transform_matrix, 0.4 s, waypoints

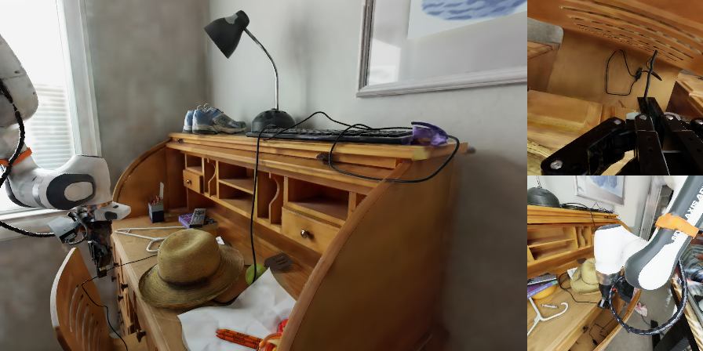R 484 131 29, -1 0 -100, 5 100 0, 2. Camera 235 -677 451, 77 62 -18, 63 -78 0
matrix: -0.998 0.055 -0.012 0.484 0.055 0.998 -0.002 0.131 0.012 -0.003 -1.000 0.029; gripper: 0.002

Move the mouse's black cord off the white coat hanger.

matrix: -0.999 0.040 -0.001 0.479 0.040 0.999 -0.005 0.119 0.001 -0.005 -1.000 0.008; gripper: 0.000
